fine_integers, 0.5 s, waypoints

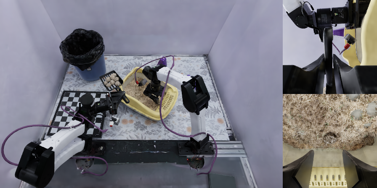R 298 -108 65, -1 0 -100, 85 -53 -1, 54. L 229 100 222, 31 -95 -3, 2 4 -100, 12. Camera -193 19 887, 54 -2 -84, -1 -100 2
29780,-10817,6545,-27404,-15204,66,5389,22928,9958,22241,-2978,20758,-19999,1225

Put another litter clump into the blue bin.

30522,-10749,4115,-27432,-15184,-345,5392,22928,9960,22227,-2987,20764,-19998,0
